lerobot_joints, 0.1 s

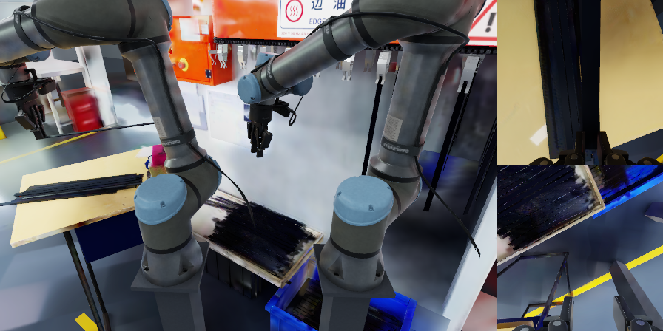R joints -44 -87 -122 -57 97 107, 382 18 141, -4 11 -99, -87 -49 -2, 39. L joints -19 -104 -88 -80 89 149, 317 723 234, 0 -6 -100, -98 -20 1, 14. Camera -552 -14 577, 88 6 -46, 5 -100 -2
{"right_j1.pos": -44.5, "right_j2.pos": -87.5, "right_j3.pos": -121.7, "right_j4.pos": -56.6, "right_j5.pos": 97.0, "right_j6.pos": 106.6, "right_grip.pos": 45, "left_j1.pos": -18.5, "left_j2.pos": -103.6, "left_j3.pos": -87.7, "left_j4.pos": -80.4, "left_j5.pos": 88.6, "left_j6.pos": 149.2, "left_grip.pos": 16}

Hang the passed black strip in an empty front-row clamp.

{"right_j1.pos": -46.2, "right_j2.pos": -82.9, "right_j3.pos": -114.9, "right_j4.pos": -64.8, "right_j5.pos": 100.1, "right_j6.pos": 115.9, "right_grip.pos": 45, "left_j1.pos": -22.5, "left_j2.pos": -96.3, "left_j3.pos": -95.4, "left_j4.pos": -80.2, "left_j5.pos": 88.0, "left_j6.pos": 147.2, "left_grip.pos": 0}
